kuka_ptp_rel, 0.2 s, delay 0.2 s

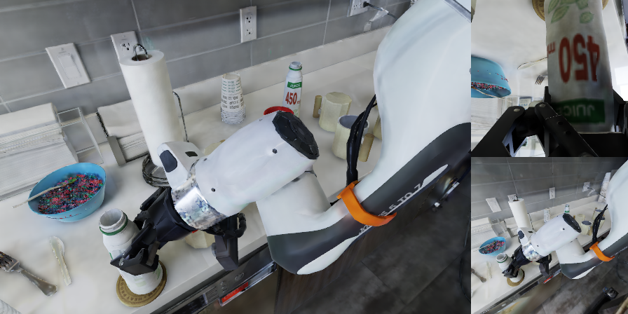R joints 21 27 20 -118 -44 196 23, 498 557 131, 39 68 -62, -86 51 1, 57. Camera 187 505 521, 67 -36 -65, -51 -86 -5

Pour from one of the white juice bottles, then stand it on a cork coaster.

PTP_REL {A1 -0.12, A2 0.02, A3 0.05, A4 0.03, A5 -0.05, A6 0.05, A7 -0.01}
GRIP(17.6)
